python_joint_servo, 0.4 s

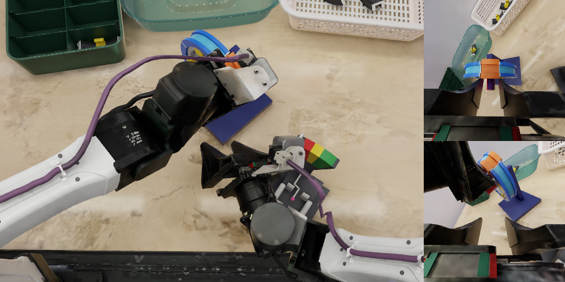R joints 70 83 23 55 52 36, 234 -10 151, 95 31 -7, 23 -82 -52, 60. L joints -50 87 65 -6 -17 25, 336 4 204, 76 -45 -47, -65 -58 -49, 38. Camera -2 -2 848, 33 1 -94, 1 -100 -1
right.servo_j([1.227, 1.455, 0.406, 0.955, 0.904, 0.621])
right.gripper.move(0.060)
left.servo_j([-0.874, 1.524, 1.130, -0.101, -0.300, 0.432])
left.gripper.move(0.038)

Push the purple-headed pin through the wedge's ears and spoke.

left.servo_j([-0.896, 1.458, 1.096, -0.163, -0.330, 0.416])
left.gripper.move(0.040)
